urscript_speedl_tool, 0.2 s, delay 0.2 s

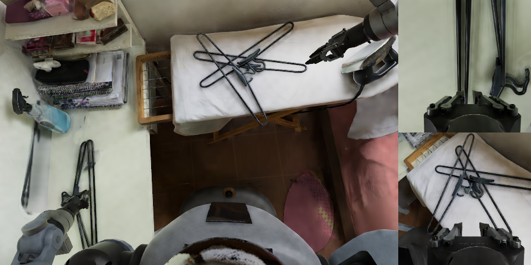R 260 701 390, -53 85 6, 54 28 79, 31. L -535 920 3, -11 88 46, -99 -4 -16, 16. Camera 869, -11 97 24, 99 11 0

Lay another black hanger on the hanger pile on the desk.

speedl(in_tool([0.000, 0.000, 0.000, 0.00, 0.00, 0.00]), a=5) # right
rq_move(178) # right
speedl(in_tool([-0.013, 0.002, -0.052, 0.00, 0.00, 0.00]), a=5) # left
rq_move(214) # left
